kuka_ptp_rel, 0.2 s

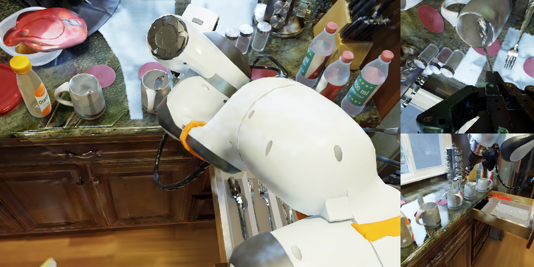R joints -19 -6 39 -127 -44 150 30, 613 175 414, 60 -19 -78, -26 87 -42, 4. Camera -27 197 1091, 54 -4 -84, 7 -99 9

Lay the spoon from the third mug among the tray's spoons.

PTP_REL {A1 2.83, A2 -2.66, A3 -2.06, A4 2.74, A5 5.64, A6 -4.29, A7 -5.24}
GRIP(0.0)
